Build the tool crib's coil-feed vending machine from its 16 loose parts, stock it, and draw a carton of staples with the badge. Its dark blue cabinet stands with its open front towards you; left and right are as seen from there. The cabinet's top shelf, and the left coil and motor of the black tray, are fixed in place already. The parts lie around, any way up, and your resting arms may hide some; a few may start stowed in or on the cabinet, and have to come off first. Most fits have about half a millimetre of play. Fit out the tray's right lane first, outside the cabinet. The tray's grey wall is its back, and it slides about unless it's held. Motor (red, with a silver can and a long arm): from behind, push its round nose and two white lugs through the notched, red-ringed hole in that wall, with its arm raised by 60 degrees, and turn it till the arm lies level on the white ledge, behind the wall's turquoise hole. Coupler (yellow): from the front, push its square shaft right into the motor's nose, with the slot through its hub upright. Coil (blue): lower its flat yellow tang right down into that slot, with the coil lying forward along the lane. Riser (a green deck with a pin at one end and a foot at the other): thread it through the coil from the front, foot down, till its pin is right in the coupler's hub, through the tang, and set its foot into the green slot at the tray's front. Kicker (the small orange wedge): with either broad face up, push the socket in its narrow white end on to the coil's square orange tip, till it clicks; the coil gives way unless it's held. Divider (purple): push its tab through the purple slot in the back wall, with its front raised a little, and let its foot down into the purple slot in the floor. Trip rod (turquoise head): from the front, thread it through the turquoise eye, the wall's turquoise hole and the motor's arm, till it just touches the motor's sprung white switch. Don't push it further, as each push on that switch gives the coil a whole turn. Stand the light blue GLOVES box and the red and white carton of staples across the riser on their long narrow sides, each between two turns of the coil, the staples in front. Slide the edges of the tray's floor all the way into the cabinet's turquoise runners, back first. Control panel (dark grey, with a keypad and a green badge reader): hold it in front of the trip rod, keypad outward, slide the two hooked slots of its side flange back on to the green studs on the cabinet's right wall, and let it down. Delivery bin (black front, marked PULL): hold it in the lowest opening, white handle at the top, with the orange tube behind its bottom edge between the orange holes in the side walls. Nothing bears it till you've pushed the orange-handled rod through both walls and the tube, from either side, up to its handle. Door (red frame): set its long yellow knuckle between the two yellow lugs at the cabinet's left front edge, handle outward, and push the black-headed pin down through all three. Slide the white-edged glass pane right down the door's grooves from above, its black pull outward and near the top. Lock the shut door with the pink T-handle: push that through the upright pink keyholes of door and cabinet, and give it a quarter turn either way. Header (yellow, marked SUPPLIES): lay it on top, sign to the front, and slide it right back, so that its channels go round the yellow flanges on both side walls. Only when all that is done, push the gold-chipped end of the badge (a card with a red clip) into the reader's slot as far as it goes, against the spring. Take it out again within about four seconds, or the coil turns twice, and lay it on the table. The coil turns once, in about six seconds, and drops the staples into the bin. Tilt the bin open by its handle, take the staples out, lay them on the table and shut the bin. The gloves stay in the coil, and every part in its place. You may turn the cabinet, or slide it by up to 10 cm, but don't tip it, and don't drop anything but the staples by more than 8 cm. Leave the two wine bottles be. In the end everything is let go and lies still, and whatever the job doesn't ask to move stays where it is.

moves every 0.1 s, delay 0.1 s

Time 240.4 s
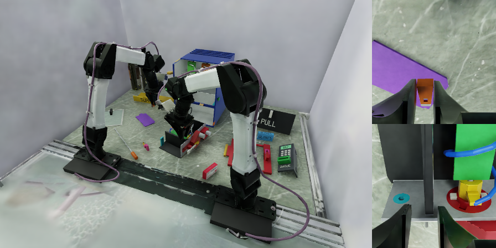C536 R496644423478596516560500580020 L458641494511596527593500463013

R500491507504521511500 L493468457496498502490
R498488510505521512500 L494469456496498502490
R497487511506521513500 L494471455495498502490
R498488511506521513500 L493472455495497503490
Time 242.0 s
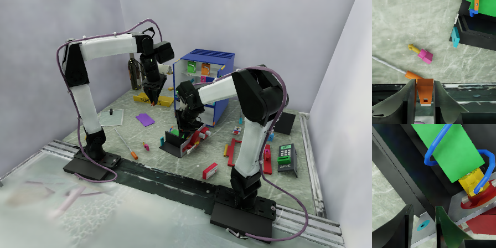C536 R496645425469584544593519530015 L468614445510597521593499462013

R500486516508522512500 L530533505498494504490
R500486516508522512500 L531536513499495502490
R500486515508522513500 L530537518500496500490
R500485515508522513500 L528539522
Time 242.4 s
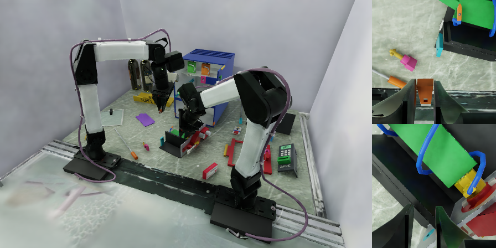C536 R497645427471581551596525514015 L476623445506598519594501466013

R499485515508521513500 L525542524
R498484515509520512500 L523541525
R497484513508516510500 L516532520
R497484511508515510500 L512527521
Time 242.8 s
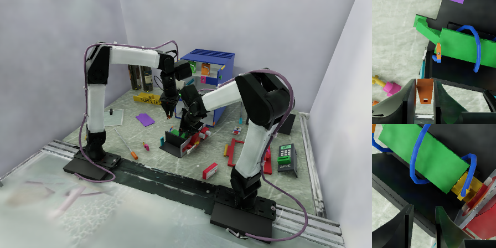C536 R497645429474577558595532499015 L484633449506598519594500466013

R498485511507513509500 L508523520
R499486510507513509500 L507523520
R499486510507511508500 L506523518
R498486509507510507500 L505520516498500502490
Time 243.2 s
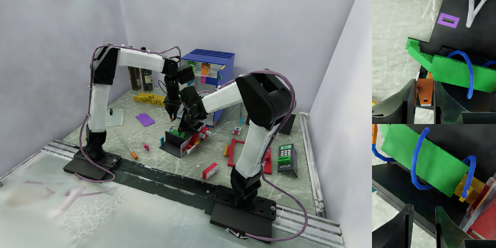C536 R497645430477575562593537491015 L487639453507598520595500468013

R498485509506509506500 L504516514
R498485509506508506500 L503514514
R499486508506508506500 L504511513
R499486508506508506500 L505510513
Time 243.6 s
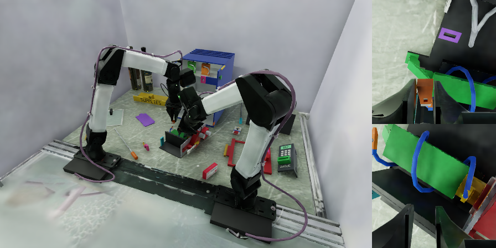C536 R497644430478574564591539486015 L488643456506598519595501468013

R499487507506506505500 L505509511
R500486509507512508500 L504506510
R500486511508518511500 L503504509
R500486510508517510500 L503502508
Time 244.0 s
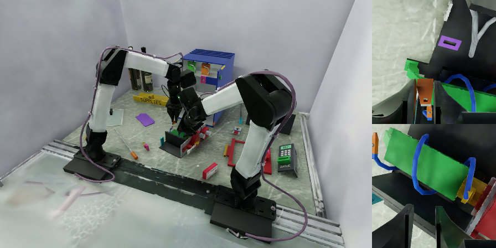C536 R497644430480572566589541482015 L488645456505598519595501468013

R500485510507513509500 L503502508
R500484510507509507500 L503502508
R500485509506507505500 L502502507
R501486508506505504500 L500502503
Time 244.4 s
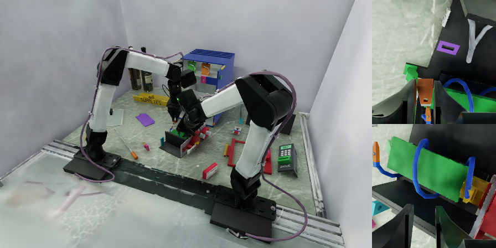C536 R497644431483570569585546475015 L489646458506598519595501468013

R501487507505505504500
R500488506505503503500 L499500498
R500492504503502502500
R500497502
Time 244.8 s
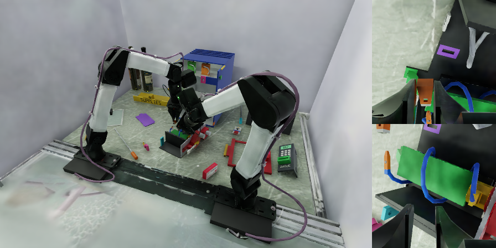C536 R497641433483567573583549474015 L489646459506598518595500467013

hold
hold
R500502499
hold
R500502499
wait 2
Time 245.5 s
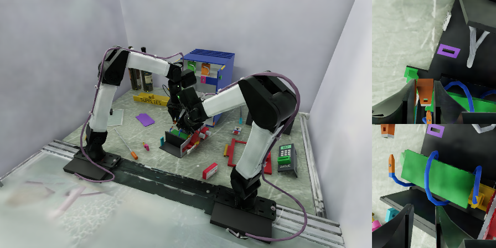C536 R497640433483566574582550474015 L489646459506598518595500467013

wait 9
R498507504
R496512508
R495515511
R495510510
R495504512
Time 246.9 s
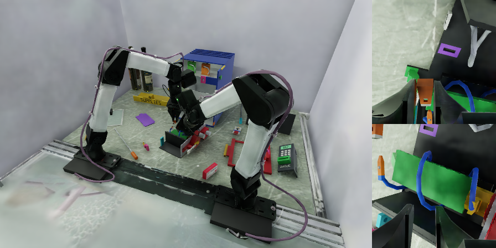C536 R496645434485568572583548473015 L489646459506598518595501467013

R496500513503499502500
R496501514502499502500
R496502513
R497501514
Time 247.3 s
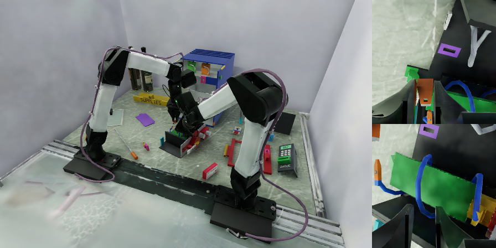C536 R495647435484568572583548473015 L489646459506598518595501467013

R497499516503500502500
R497497515503500502500
R498495513503500501500
R499494512
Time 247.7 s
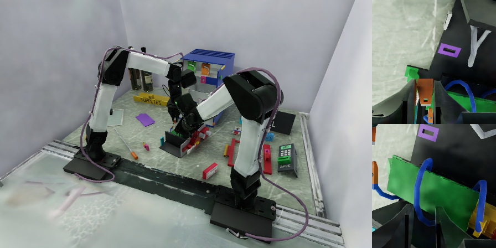C536 R494650437483568572583549473015 L489646459506598518595501467013

R499493511
R499493511
R499493511
R499493510
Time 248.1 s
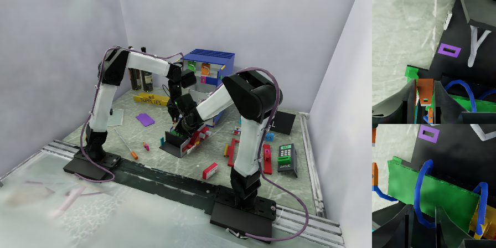C536 R494650437483567572583549474015 L489646459506598518595501467013

R499493507
R498494504
R498496502
R498497501
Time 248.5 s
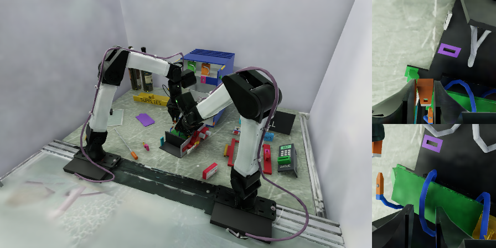C536 R494648439484566573583549474015 L489646459506598518595501467013

R499498500
hold
hold
hold
R500499500500500501485
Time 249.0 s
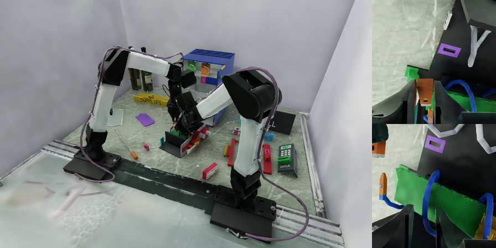C536 R494648439483566573583549475015 L489646459506598518595501467013

R500499500500500501485
R500499500500500501493
R499500498499500500496
R499500498
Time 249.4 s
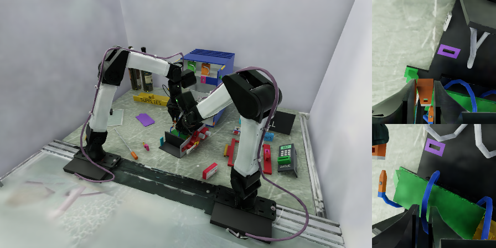C536 R494648440483566573583550475006 L489646459506598518595501467013

hold
hold
hold
hold
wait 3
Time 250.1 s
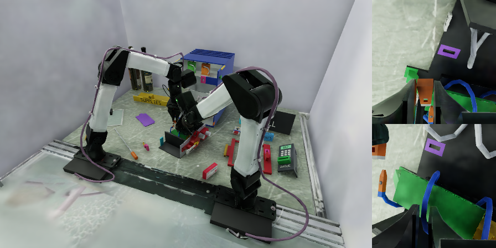C536 R494648440483566573583549474006 L489646459506598518595501467013

hold
L502501498499502502490
L503502495498504504490
L503502495498504504490
L504505493497506506490
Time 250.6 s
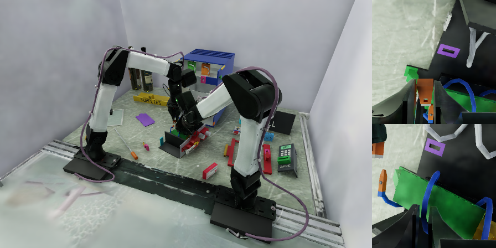C536 R494648440483566573583549474005 L489645459506598518594501467013

L502509490496507507490
L502508491496506507490
L499507493497505505490
L498505495498503504490
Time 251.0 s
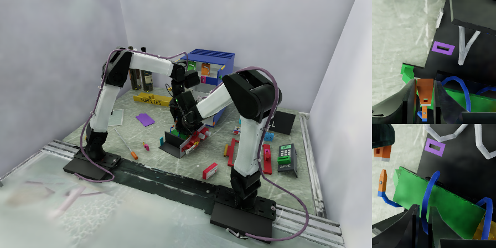C536 R494648440483566573583549474005 L491646457503599516593503463013

L498505496498503503490
L499505497499502503490
L499505497499502503490
L500505497499502502490
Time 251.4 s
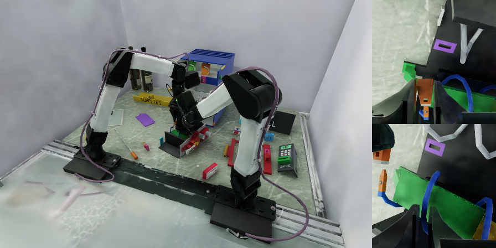C536 R494648440483566573583549474005 L491646457502599515592504462013

L500503498
hold
hold
hold
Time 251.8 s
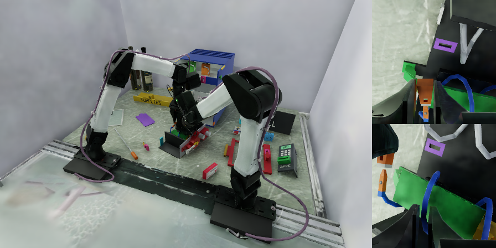C536 R494648440483566573583549474005 L491647456500599514592506460013

hold
L500501500
L501501499
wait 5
L499501499
L498501499499499501490
L497501498
L496501498499499502490
L496500498
L496500498
L497500498
L497500499
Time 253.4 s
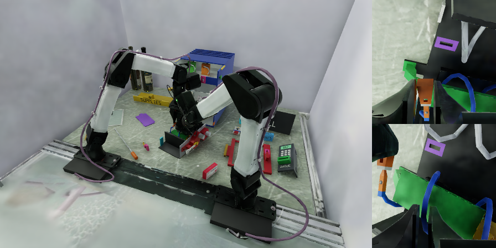C536 R494648440483566573583549474005 L490647456499599514591506460013

L498500499
L498500499
L498500499
hold
hold
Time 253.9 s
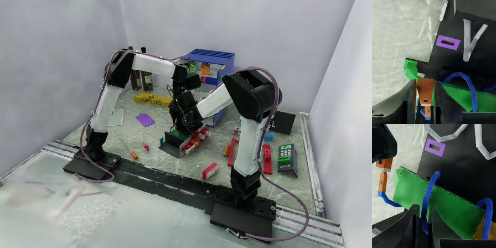C536 R494648440483566573583549474005 L490647455499599514591507460013

hold
L499499498
L499499496
L498499494
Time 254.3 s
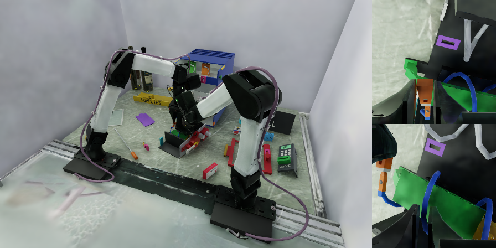C536 R494648440483566573583549474005 L490647455498599514592507461013

L498499493500501499490
L496499492
L496498492
L496496491
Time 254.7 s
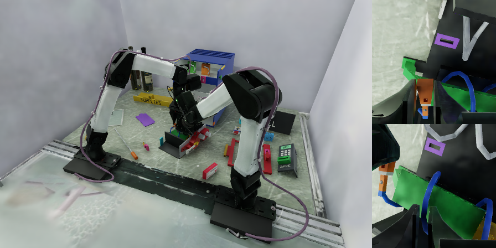C536 R494648439483567572583549474005 L490648454498599514592507460013

R500499502 L495495490500502499490
R500499502 L495495489
R500499502 L495495488
R501499502 L496496489
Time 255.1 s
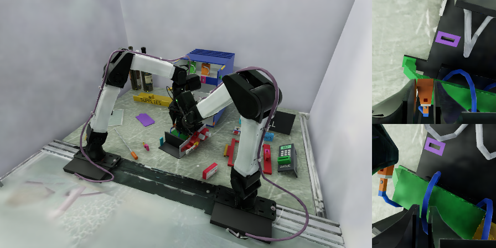C536 R494648439483567572583549474005 L489648453498599515591507460013

L496496491
L497497492
L497497492
L497496492
L497497492
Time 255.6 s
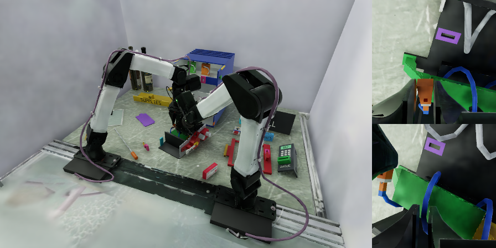C536 R494648439483567572583549474005 L489647453498599515591508460013

L498497493
L499497496
L500498499
L500498500
